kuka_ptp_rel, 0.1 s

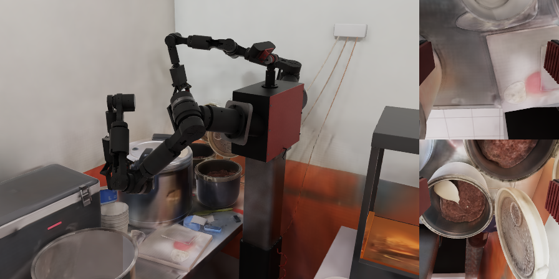R joints 17 76 126 10 -28 105 7, 548 -203 505, -17 -13 -98, 17 -98 10, 86. L joints 51 72 -95 -112 -47 141 -49, 372 460 324, -2 0 -100, 0 -100 0, 86. Camera -763 1386 1045, 55 -76 -34, -81 -59 0

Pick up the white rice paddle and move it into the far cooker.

R: PTP_REL {A1 0.13, A2 -0.16, A3 0.43, A4 2.10, A5 0.17, A6 -0.48, A7 -0.03}
